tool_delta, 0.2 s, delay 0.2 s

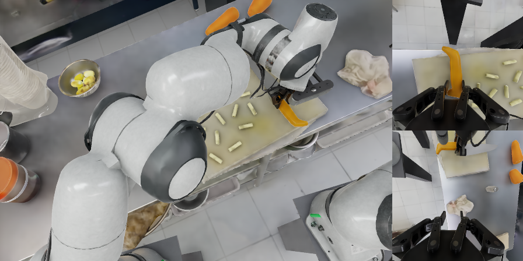R 453 635 468, -6 98 20, -27 -21 94, 44. L 173 802 431, -10 99 -9, -92 -12 -38, 40. Camera 886, -13 91 39, 99 14 0

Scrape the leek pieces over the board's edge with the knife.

R550506507497501500501 L487549487491517476460
